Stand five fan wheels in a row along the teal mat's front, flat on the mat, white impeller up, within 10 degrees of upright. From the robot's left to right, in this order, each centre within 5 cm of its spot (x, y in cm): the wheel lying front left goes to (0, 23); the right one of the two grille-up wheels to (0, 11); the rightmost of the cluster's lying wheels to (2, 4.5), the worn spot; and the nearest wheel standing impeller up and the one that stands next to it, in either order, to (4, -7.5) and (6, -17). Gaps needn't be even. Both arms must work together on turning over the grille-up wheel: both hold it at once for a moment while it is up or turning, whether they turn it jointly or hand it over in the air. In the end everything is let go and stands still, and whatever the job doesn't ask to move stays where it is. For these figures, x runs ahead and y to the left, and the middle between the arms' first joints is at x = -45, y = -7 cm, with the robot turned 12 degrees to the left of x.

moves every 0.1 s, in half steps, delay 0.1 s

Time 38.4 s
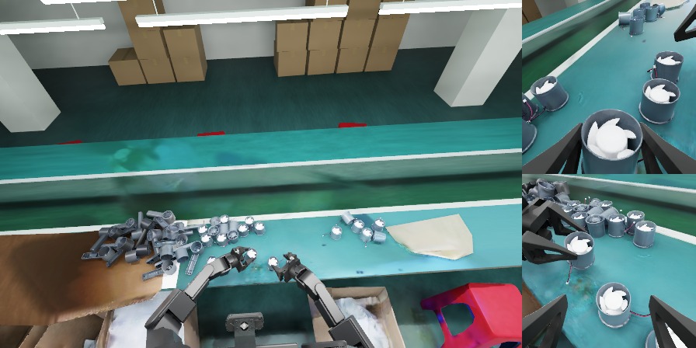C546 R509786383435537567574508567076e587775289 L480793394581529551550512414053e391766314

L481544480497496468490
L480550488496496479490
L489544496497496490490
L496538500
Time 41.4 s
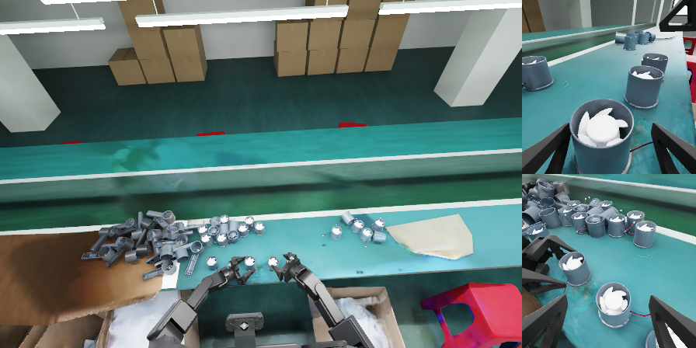C546 R509786383435537567574508567076e587775289 L477805388585511551552498415077e392772307

L440418528496494515507
L437418561490490525500
L441420588485490532500
L441420610485488537500
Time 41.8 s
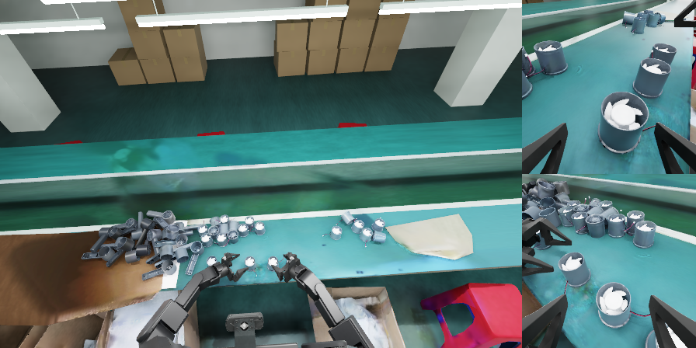C546 R509786383435537567574508567076e587775289 L467800391579533551556494417083e385767307

L438432612483486538500
L432458609479484538500
L432474606475484539500
L454490595479486533500
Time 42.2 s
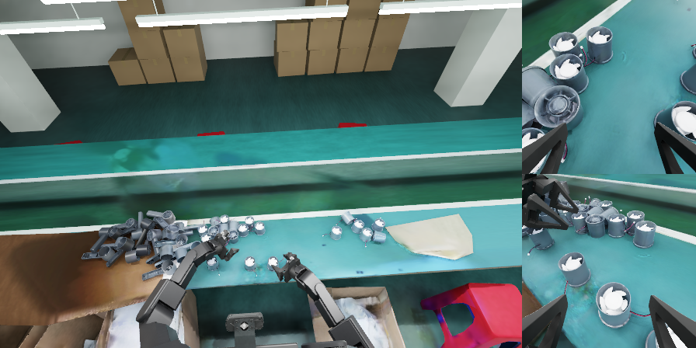C546 R509786383435537567574508567076e587775289 L453793410560564548564498423083e385755321

L475496584483490524500
L490514556488494515500
L496524540496494509500
L496510522e521498514
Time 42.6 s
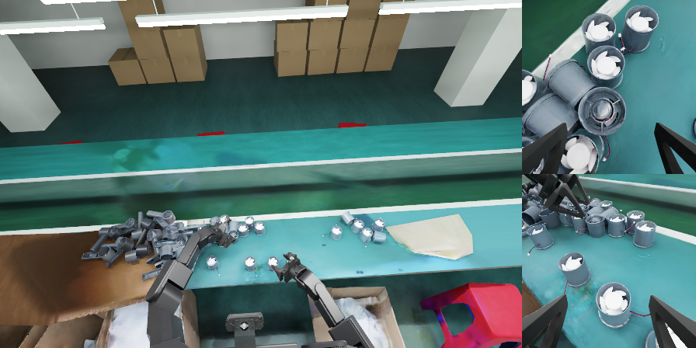C546 R509786383435537567574508567076e587775289 L449795423547577543568500427083e393746334

L497498513
L501482511
L501482511
L501482511
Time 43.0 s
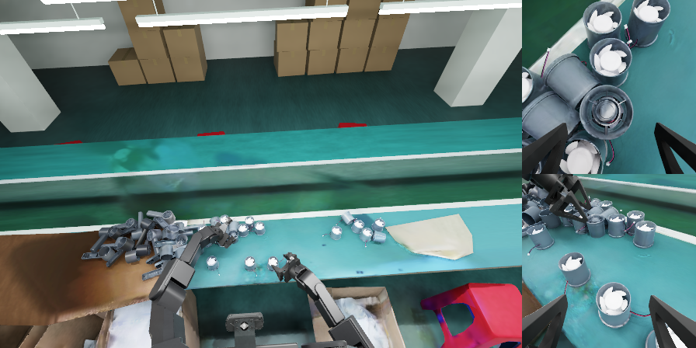C546 R509786383435537567574508567076e587775289 L449798424545579542568500427083e395746335

L501482511
L502484508
L503490505
L504492503
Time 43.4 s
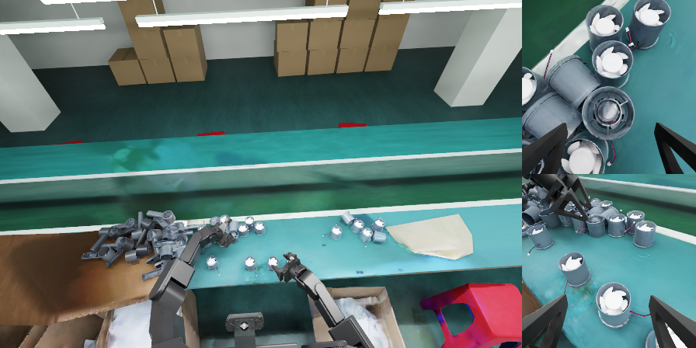C546 R509786383435537567574508567076e587775289 L449797424545578543569500427083e395746335

L503494501
L503494501
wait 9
L505510509496494504500
L510520515492490506500
L522528518492492506500
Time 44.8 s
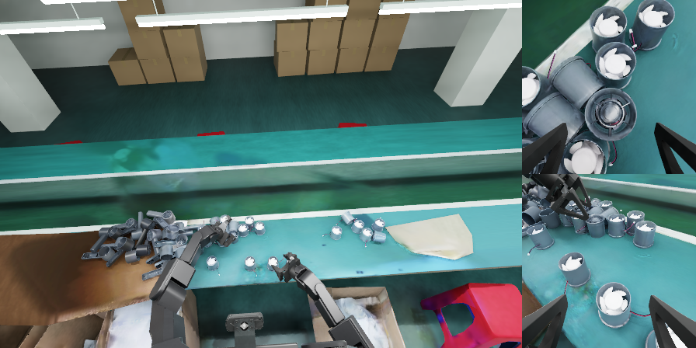C546 R509786383435537567574508567076e587775289 L449797426543579544571501429083e396746336

L516540514492492506500
L502544508492494506500
L495542503494496505500
L493528499495498503500
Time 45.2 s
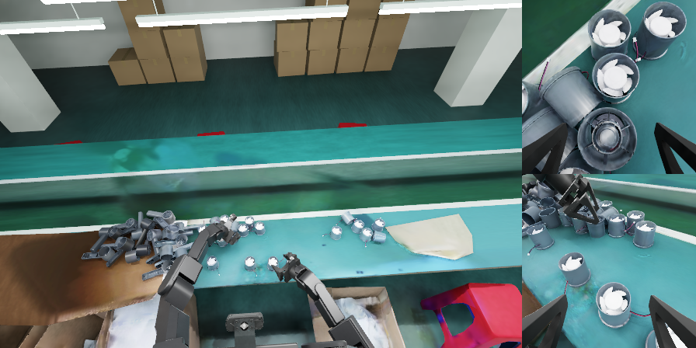C546 R509786383435537567574508567076e587775289 L453800429540581543573500432083e402746339

L494518496
L495512498
L496512497
L496512497
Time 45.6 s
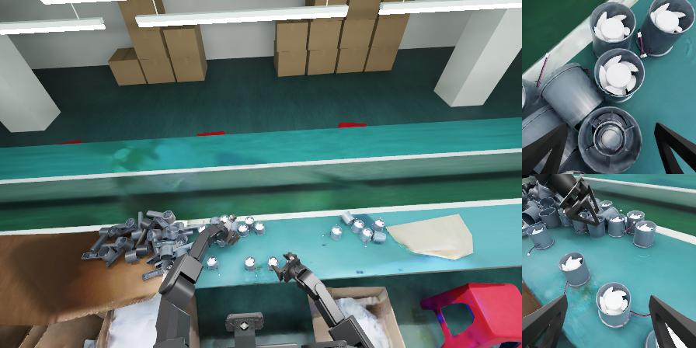C546 R509786383435537567574508567076e587775289 L453802429539581543574500432083e403745340

L498510496
L499506498
hold
hold
